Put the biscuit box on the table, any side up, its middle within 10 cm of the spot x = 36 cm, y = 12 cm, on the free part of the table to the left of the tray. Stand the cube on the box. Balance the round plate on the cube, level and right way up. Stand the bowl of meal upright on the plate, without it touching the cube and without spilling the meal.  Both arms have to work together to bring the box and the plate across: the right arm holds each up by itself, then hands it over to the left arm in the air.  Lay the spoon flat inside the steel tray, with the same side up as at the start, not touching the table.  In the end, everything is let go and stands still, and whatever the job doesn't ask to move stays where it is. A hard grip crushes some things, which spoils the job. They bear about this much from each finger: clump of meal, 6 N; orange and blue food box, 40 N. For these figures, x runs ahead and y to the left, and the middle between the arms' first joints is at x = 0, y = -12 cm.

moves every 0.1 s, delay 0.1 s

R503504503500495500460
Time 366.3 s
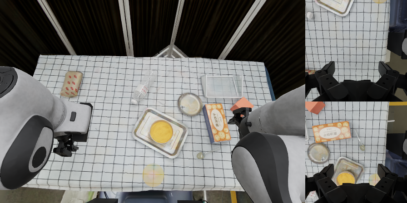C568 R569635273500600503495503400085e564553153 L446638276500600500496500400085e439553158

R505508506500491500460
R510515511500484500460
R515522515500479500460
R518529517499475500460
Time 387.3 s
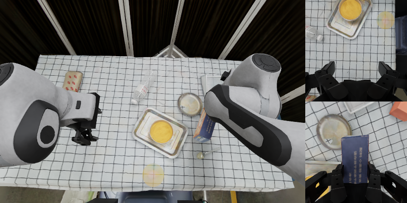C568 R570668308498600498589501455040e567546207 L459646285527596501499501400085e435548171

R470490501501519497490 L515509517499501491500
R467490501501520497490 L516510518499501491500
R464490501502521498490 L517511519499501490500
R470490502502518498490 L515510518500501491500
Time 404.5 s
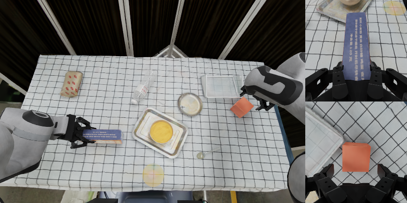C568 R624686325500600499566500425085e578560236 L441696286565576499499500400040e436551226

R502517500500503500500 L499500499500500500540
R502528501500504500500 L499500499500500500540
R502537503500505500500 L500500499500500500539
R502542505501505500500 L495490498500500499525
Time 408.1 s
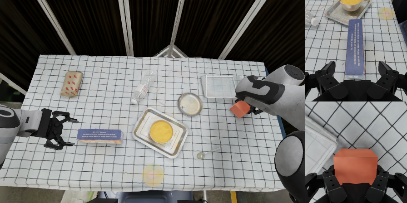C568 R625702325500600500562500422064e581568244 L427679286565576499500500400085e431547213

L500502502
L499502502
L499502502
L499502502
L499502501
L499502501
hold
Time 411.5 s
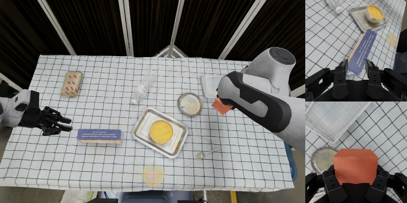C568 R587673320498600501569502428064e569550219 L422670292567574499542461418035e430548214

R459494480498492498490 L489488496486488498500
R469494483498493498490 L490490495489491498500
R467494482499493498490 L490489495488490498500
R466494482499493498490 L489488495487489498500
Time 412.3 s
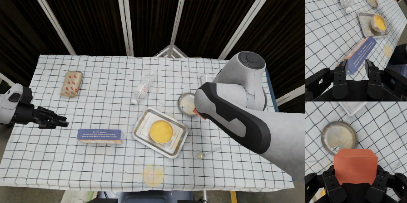C568 R564672314498600500578502437064e565548212 L419665294569572499556446437035e430548215

R462495483500492497490 L488487496486488498500
R470495486500493498490 L489489496489491498500
R469495486501493498490 L489489496488491498500
R468495486501493498490 L489488495487490498500
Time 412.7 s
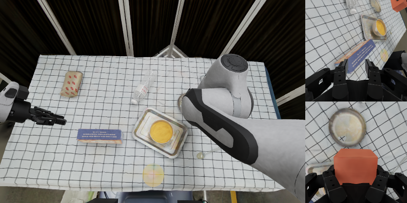C568 R552672311498600499582501442064e563547211 L418663295570572499561440449035e429548215

R462495485501492498490 L489487496486488498500
R470495488501493498490 L490489495489491498500
R467495487501493498490 L490488495488490498500
R466495487501493498490 L489488495487489498500
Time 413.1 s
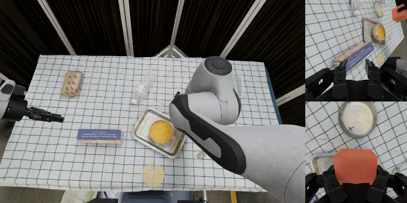C568 R541671308498600499585501448064e562547209 L416661296571571499565435461035e429548215

R462495486501492498490 L489487496486488498500
R470496488501494498490 L490489495489491498500
R468496488501493498490 L490488496489491498500
R467495488501493498490 L489488496488490498500
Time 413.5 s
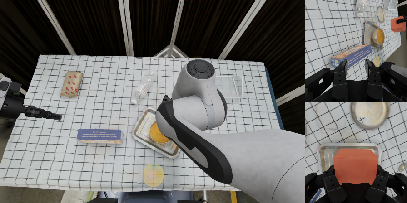C568 R530671305498600499588501453064e560547209 L415658297571570500568431475035e429548216

R462495488501492498490 L489487496486488497500
R470495491501494498490 L490489496489490498500
R467495492501493498490 L490490495490492498500
R465495493501493498490 L491490495492493498500
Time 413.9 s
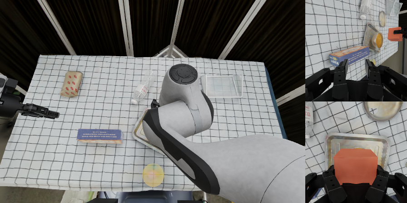C568 R519671301498600499591501459064e558547208 L413656297572570500569429488035e429548216

R459494493501492498490 L492490495491493498500
R467495496501494498490 L493491495493494498500
R465497496501493498490 L494493494495496498500
R463499497500493497490 L495494494496498498500
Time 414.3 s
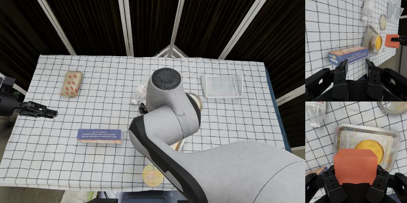C568 R508670298498600500594502465064e556547207 L412655298572569500569428496035e428548216

R458500496500492497490 L495495493497498498500
R466501499499493497490 L495495494497499498500
R463502498499493497490 L495495494497499498500
R462502498499492497490 L495495495
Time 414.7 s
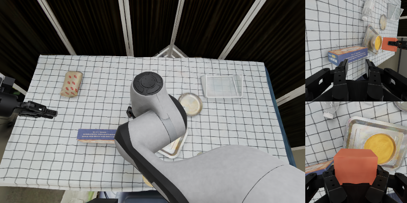C568 R497669295497600501596503471064e554547208 L412654297573569500569427498035e428549216

R457502497499492497490 L496497496
R466502498499493497490 L498499498
R463502498499493496490
R462502497499493496490
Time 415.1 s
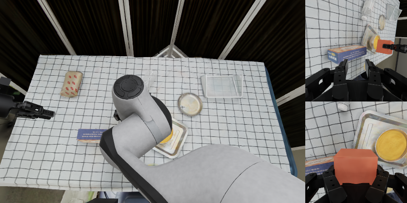C568 R486669293497600501597503478064e551548210 L411653297573568499568427500035e428549216

R456501496499492496490
R464501498499494497490
R462501498499493497490
R461502498499493497490
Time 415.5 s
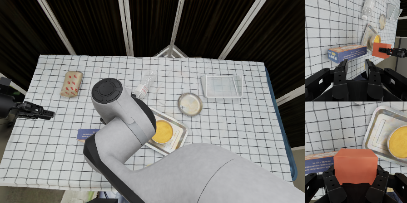C568 R475669290497600501599503484064e547550213 L411653296573568499568427500035e428549216

R456501497499492497490
R464501499499494497490
R463503499499494497490
R466504500500494497490
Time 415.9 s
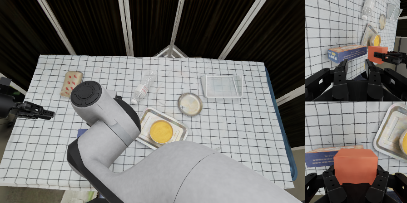C568 R464669288497600500599503490064e544552216 L411653296573568499568427500035e428549216

R467504500500494497490
R470504500500494497490
R474503501500495497490
R481502503500497497490
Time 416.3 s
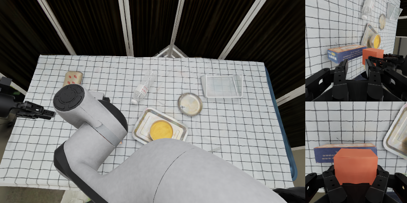C568 R455669286497600500600503496064e540554219 L411653296573568499568427500035e428549217

R487505505500498497490
R492507506500498497490
R494510506500499497490
R494511505500499497490
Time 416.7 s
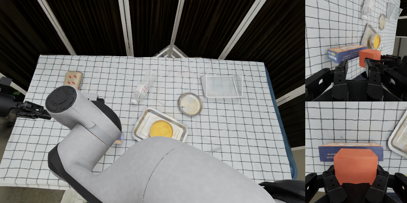C568 R452671285498600500600502497064e538556220 L411653296573568499568427500035e428549217

R493511505
R492510505
R492508506
R493506507
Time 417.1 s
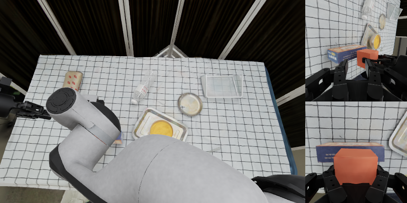C568 R451674285499600499600501498064e537557222 L411653296573568499568427500035e428549217

R494504508
R494502508
R494501508
R494501508
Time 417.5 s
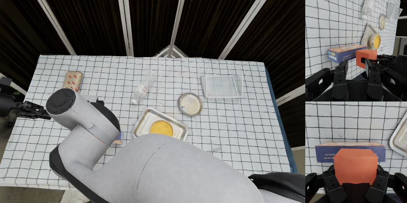C568 R451674285500600499600500498064e536557223 L411653296573568499568427500035e428549217

R494501506
R496502503
R499501501
R501500500
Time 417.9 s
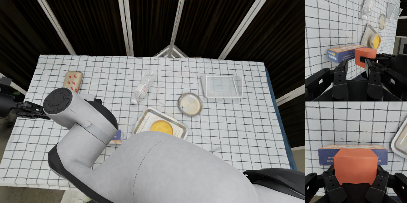C568 R449675286500600500600500498064e536558224 L411653296573568499568427500035e428549217

R503499500
R503498500
R504498500
R503498499
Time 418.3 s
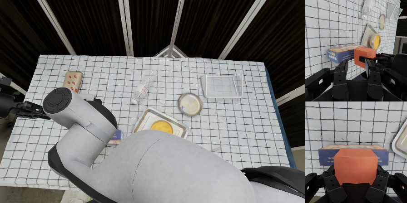C568 R449675287500600500600500498064e535559224 L411653296573568499568427500035e428549217

R502498499
R501498499
R501498499
R501499499
R501499499
R500503500
R499506501
R498509501
R498512502
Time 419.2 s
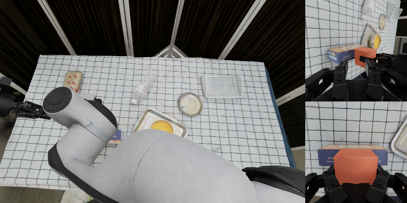C568 R449675287500600500600500498064e535559225 L411654297573568499568427500035e428549217

R497512502
R497514502
R496515502
R496515502
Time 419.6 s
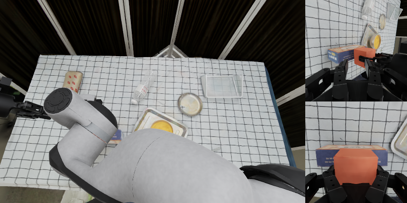C568 R450677287501600500600499499064e535559225 L411654297573568499568427500035e428549217

R495512503
R494510503
R494508504
R494507504
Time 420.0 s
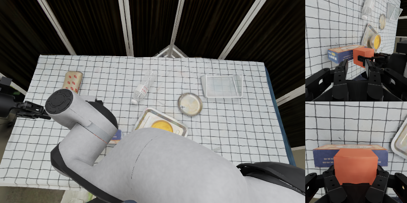C568 R450678286502600499600498499064e535560226 L411654297573568499568427500035e428549217

R494507504
R494507504
R495506503
R497505502
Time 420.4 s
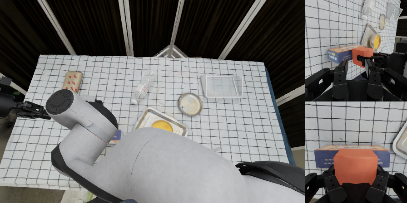C568 R449679287501600500600499498064e534560226 L411654297573568499568427500035e428549217

R498503502
hold
hold
hold
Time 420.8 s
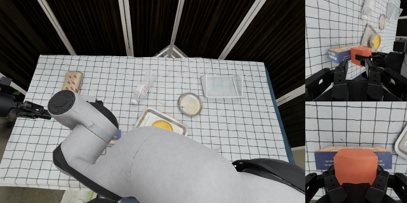C568 R449680287500600500600500498064e534561227 L411654297573568499568427500035e428549217

hold
hold
hold
R501500499500499500521
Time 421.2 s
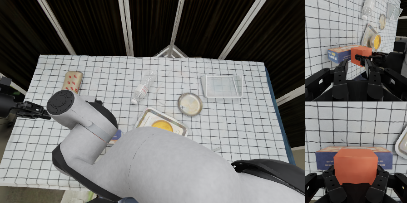C568 R448680287500600500600500498064e534561227 L411654297573568499568427500035e428549217

R501499500500499500521
R501499500500499500521
R501499500499500500514
R501500499
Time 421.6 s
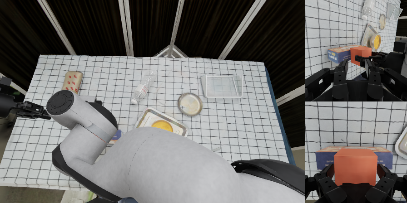C568 R448680287500600500600500498084e534561227 L411654297573568499568427500035e428549217

R501500499
R501500499
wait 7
R501486499
R500472499
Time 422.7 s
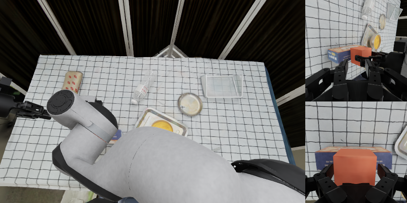C568 R449680287500600500600500498085e534561227 L411654297573568499568427500035e428549217

R506452501
R513435502500499502500
R527445506500499503500
R540463508500499504500
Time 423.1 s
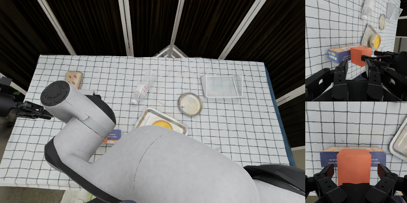C568 R450670290500600499600500498085e536558224 L411654297573568499568427500035e428549217

R549484509500500504500
R542499503500500503500
R541506503500500504500
R540506504501500505500
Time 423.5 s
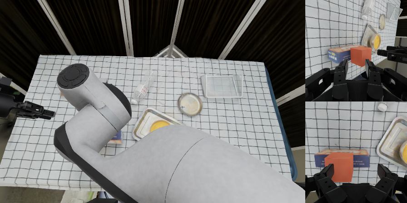C568 R461663295498600499600502498085e543554220 L411654297573568499568427500035e428549217

R544505506501500506500
R537502505502500505500
R540501506503500505500
R541501506503500505500
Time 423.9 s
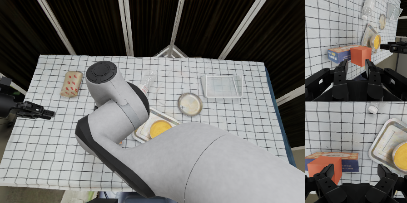C568 R472666298495600497600505499085e547552219 L411654297573568499568427500035e428549217

R545502507503500505500
R537501504502500504500
R539501506502501504460
R540501506502501505460
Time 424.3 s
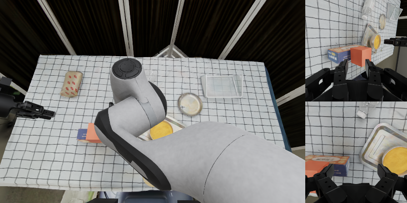C568 R483667302492600497600508499084e550551217 L411654297573568499568427500035e428549217

R544502508503500505460
R537501506503500504460
R539501506503500504466
R539501506503501505477
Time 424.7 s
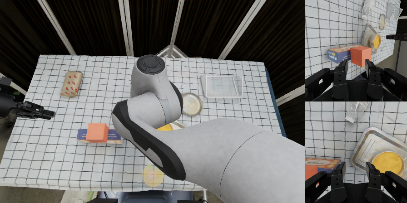C568 R494669306489599497599511499033e553550217 L411654297573568499568427500035e428549217

R543502508503501505492
R536501505503501504500
R538502506503501504500
R538502507503500504500
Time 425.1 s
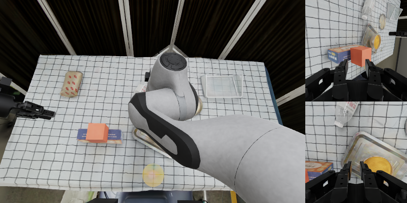C568 R505670310485599497599515499018e555550217 L411654296573568499568427500035e428549217

R542503509503500505500
R535501506503501504500
R537502507503501504500
R538503508503501503500
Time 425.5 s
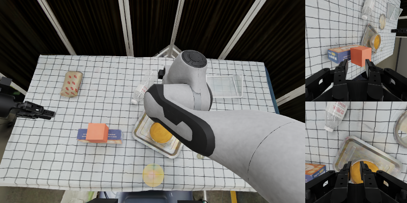C568 R516672313481598497598519499018e558550217 L411654296573568499568427500035e428549216

R541504510503501504500
R534504507503501503500
R535505508502501504500
R536507509502500504500
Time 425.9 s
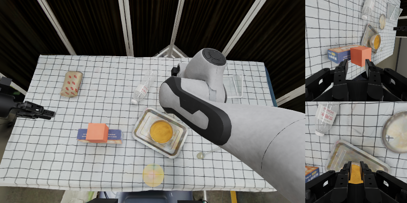C568 R527672317479598498598521499018e560550218 L411653296573568499568427500035e428549216

R540508512501500504500
R533508509501500503500
R534509511500501503500
R533508514500501504500
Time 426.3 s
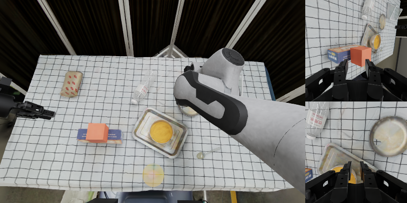C568 R539673319476597500597524499018e563550220 L411653296573568499568427500035e428549216

R537508517500500505500
R530506515500500504500
R532507517500500504500
R533507518500500504500
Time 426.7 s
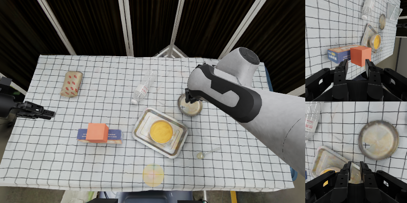C568 R550675323473596500596527499018e565551223 L411653296573568499568427500035e428549216

R537508519500500505500
R530507516500500504500
R532511516500500504500
R533515516500500504500
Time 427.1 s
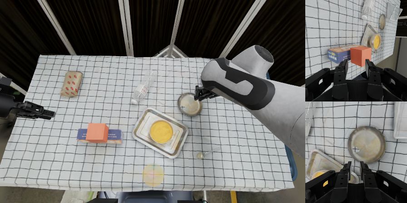C568 R561677327471596500596529499018e568553227 L411653296573568499568427500035e428549216

R536518517500500505500
R528515514500501504500
R525522512500501503500
R519526509
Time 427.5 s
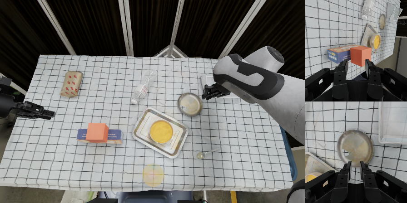C568 R571681330468595500595532499018e572557232 L411653296573568499568427500035e428549216

R515528507
R514527507
R514523508
R512519508
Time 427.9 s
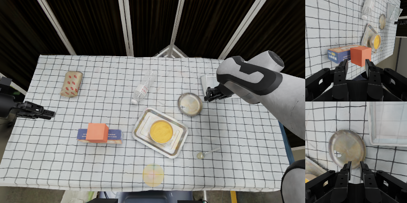C568 R576688330466594498594534499018e574560237 L411653296573568499568427500035e428549216

R510516508
R507513507
R506512507
R506512507
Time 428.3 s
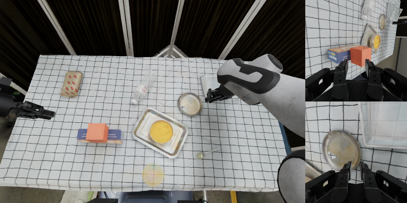C568 R578693330466594498594534499018e576562239 L411653296573568499568427500035e428549216

R506512506
R506512506
R505509506
R504506506
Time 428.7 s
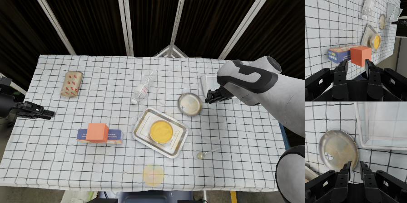C568 R579695330466594498594534499018e576563241 L411653296573568499568427500035e428549216

R503504506
R503503506
R502502505
R502502503
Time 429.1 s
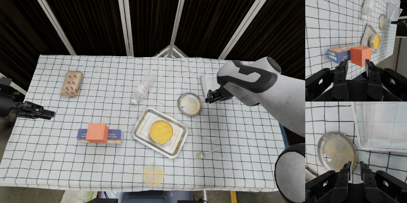C568 R580696331466594500594534499018e576564241 L411653296573568499568427500035e428549216

R501501501
hold
hold
hold
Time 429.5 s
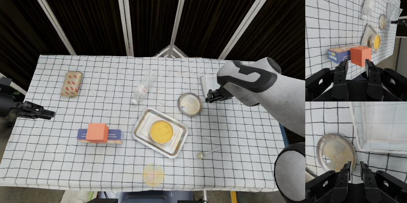C568 R580697332466594501594534499018e577565242 L411653296573568499568427500035e428549216

hold
R496509500
R494517501
R492522501
R490523500
R490520501
R491516502
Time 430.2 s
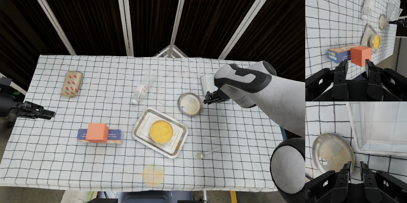C568 R579702332466594501594534498018e577567244 L411653296573568499568427500035e428549216

R492510502
R493507503
R493507502
R493506502
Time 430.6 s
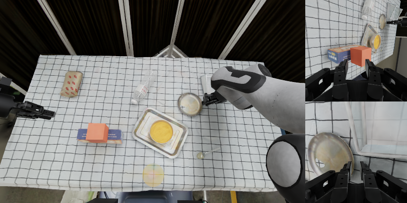C568 R578706332466594500594534498018e577569246 L411653296573568499568427500035e428549216

R493507502
R493507502
R493505502
R494503502
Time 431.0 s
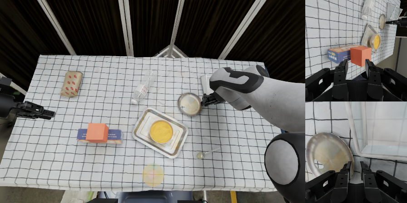C568 R577708332466594500594534498018e577569247 L411653296573568499568427500035e428549216

R495501502
R495500502
R496500501
R497500501
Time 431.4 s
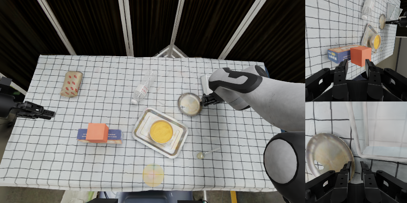C568 R576708332466594500594534499018e577570247 L411653296573568499568427500035e428549216

hold
hold
hold
hold
